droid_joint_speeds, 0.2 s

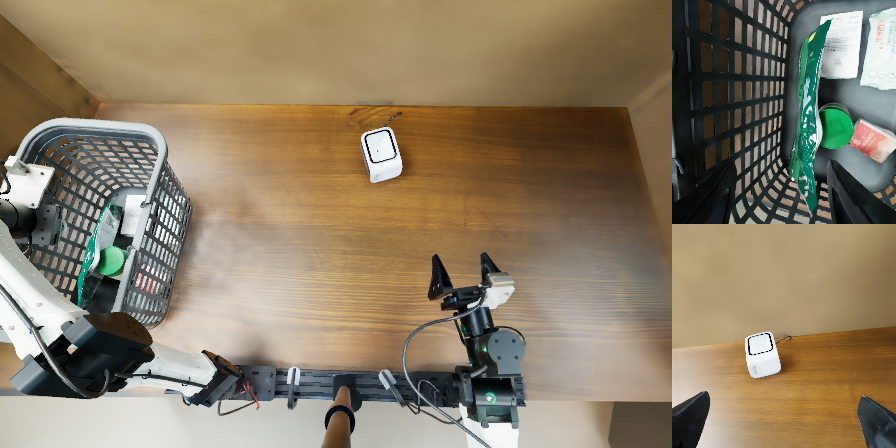R joints 1 1 0 -1 -6 10, 245 -228 193, 99 13 -3, 12 -98 -18, 102. L joints 48 103 116 -80 -2 51, 265 557 286, 25 31 -92, -1 -94 -33, 56. Camera 55 7 898, 35 2 -94, 3 -100 -1

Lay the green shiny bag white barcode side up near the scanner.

[0.00, 0.00, 0.00, 0.00, 0.00, 0.00, 0.00, -0.04, 0.16, -0.30, 0.25, -0.03, -0.08, 0.45]
